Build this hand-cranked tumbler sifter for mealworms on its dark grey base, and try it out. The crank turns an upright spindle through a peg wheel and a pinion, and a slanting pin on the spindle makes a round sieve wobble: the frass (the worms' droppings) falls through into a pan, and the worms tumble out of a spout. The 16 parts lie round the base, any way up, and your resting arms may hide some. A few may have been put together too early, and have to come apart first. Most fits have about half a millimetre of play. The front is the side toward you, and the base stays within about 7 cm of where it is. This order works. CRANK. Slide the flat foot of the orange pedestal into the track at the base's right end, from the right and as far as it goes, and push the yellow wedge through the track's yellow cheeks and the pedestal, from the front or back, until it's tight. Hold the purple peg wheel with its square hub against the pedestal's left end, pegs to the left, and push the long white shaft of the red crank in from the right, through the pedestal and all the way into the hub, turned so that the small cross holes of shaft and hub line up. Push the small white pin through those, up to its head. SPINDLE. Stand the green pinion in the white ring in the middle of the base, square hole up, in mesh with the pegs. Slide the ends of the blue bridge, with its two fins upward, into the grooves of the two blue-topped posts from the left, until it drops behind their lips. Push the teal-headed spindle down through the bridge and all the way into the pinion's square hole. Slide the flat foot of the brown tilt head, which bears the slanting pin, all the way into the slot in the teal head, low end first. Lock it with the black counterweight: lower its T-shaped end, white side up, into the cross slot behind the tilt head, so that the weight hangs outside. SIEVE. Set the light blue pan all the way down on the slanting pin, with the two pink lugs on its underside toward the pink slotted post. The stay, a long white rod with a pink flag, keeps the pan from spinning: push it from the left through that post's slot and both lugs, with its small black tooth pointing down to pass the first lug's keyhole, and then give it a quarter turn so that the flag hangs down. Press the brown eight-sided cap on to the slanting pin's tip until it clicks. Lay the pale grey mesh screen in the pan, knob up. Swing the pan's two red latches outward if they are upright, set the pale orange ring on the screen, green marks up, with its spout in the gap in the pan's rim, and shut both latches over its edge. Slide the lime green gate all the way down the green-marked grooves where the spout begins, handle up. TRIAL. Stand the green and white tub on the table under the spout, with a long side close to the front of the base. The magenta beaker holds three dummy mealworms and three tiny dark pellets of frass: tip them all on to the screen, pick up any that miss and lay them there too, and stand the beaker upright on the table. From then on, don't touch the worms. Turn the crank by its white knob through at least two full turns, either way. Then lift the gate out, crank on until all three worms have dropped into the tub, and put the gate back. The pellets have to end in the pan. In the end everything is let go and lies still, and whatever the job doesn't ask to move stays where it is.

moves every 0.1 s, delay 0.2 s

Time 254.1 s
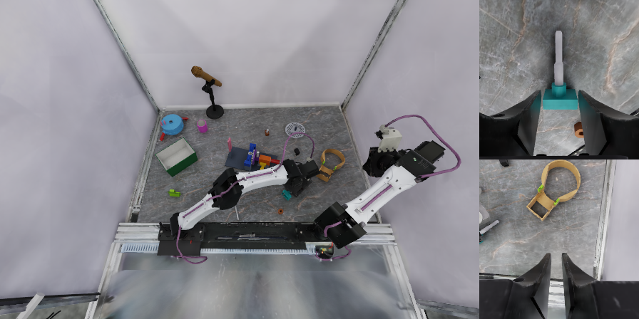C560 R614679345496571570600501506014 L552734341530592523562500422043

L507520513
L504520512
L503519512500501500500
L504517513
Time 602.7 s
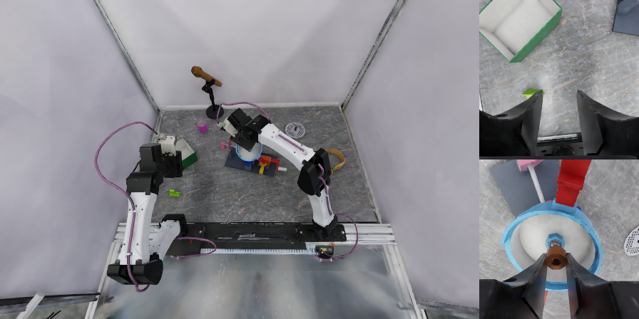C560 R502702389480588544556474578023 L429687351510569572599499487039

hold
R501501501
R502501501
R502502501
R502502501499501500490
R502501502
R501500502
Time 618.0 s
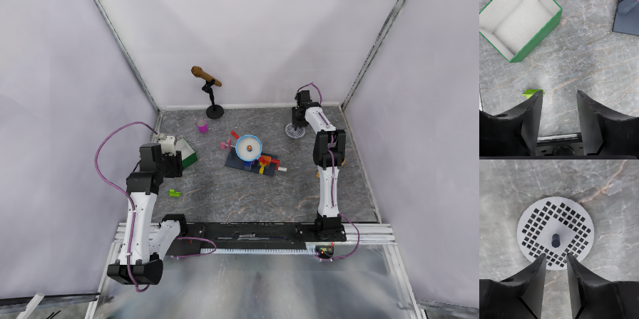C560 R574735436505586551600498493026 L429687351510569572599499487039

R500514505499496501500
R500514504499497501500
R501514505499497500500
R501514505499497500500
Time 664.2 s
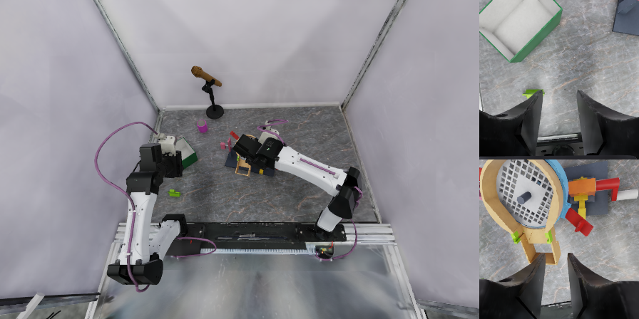C560 R514693359504577564590526464028 L429687351510569572599499487040

R507501496497494531500
R506503496500493531500
R503502498502492529500
R496499500503492523500
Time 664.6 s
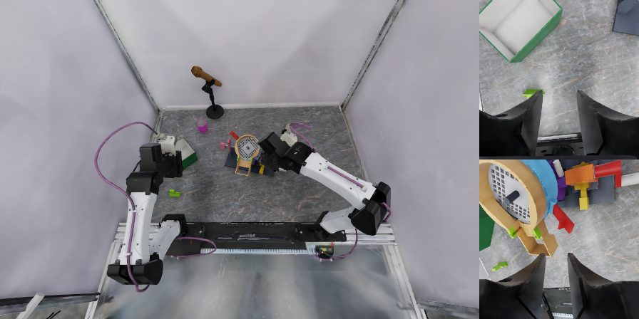C560 R522695357484579560580546461028 L429687351510569572599499487040

R492498502504492520500
R491499502505493517500
R496503501504494515500
R496500502504495511500
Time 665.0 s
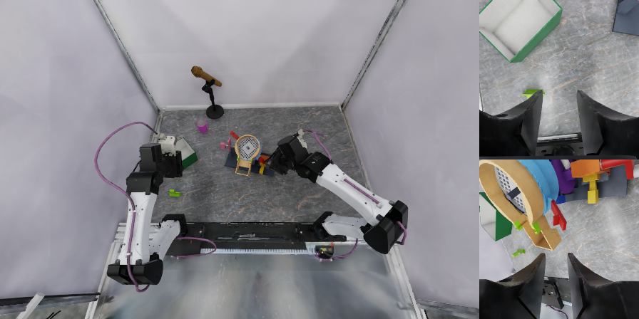C560 R524697355467573560569562463028 L429687351510569572599499487040

R496497503505495510500
R496499503505495510500
R498502503504496508500
R498503504503497505500
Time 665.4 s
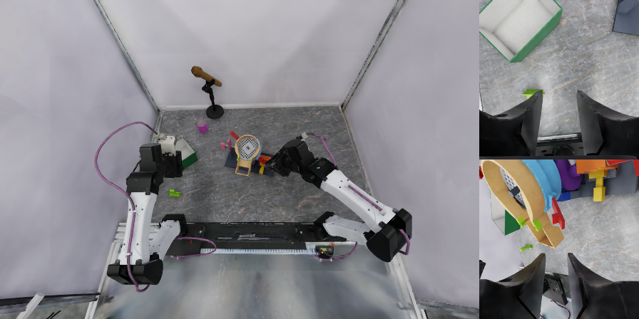C560 R525698355459568561564569466028 L429687351510569572599499487040

R496501507503498502500
R495502507502498501500
R496503506
R496504506
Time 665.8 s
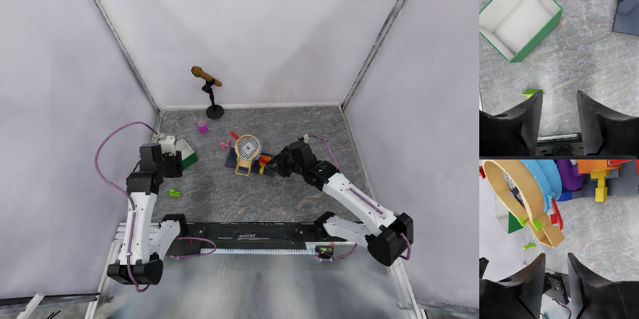C560 R525698355457566562562572467028 L429687351510569572599499487040

R497503506
R497503506
R497503505
R497502505
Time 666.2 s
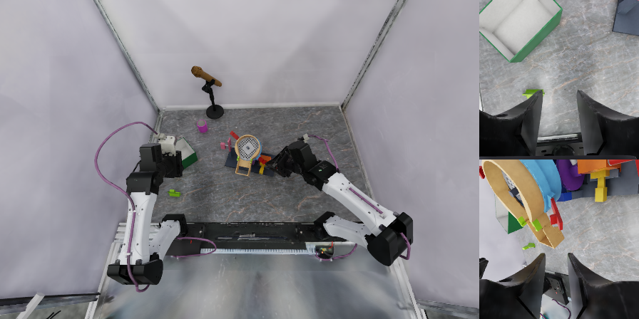C560 R525699355457566562562571467028 L429687351510569572599499487040

R498502502
R499502501
hold
hold
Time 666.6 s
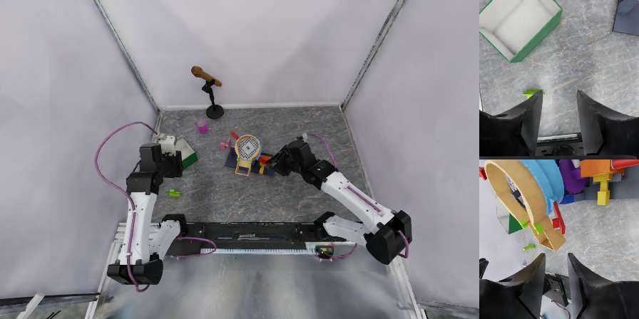C560 R524699356456565562562572469028 L429687351510569572599499487040

hold
hold
R495506498499500500473
R490512496498500499473
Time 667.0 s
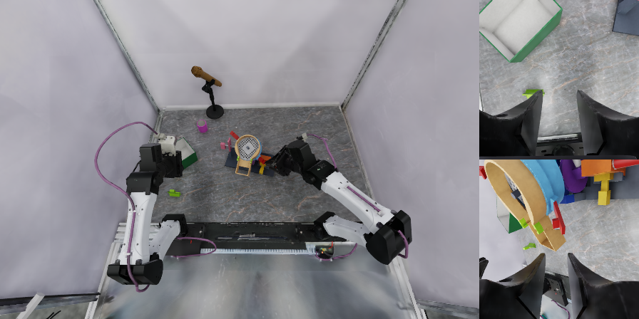C560 R524699356455565562562572469028 L429687351510569572599499487040

R483521493498500499483
R479525491499500500500
R475529493
R475527498501503502500
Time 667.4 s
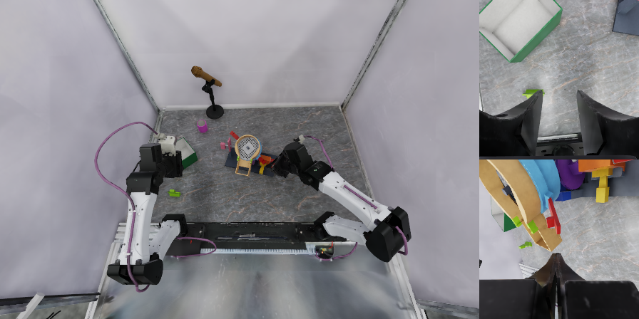C560 R522704355455567559564571469000 L429687351510569572599499487040

R480517503502504502500
R482512507503505503500
R483507510503506504500
R485506509503506503500
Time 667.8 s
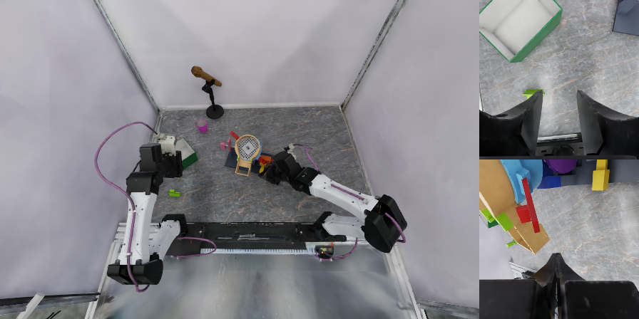C560 R515714352455569557566569469000 L429687351510569572599499487040

R486501509502506503500
R489494510503505504500
R489489511504505504500
R489487510504505504500
